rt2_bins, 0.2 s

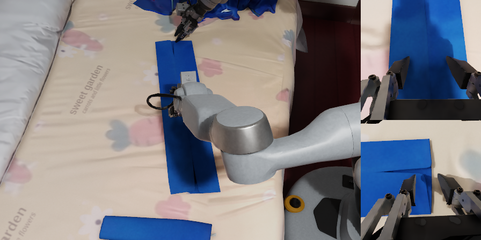R 732 -390 28, 51 26 -82, 44 -90 0, 38. L 564 -25 30, 26 -51 -82, -90 -44 -1, 62. Camera 275 777 1005, 23 -60 -76, -93 -36 0

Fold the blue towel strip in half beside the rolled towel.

0 128 128 125 128 128 128 154 128 128 125 128 128 129 91
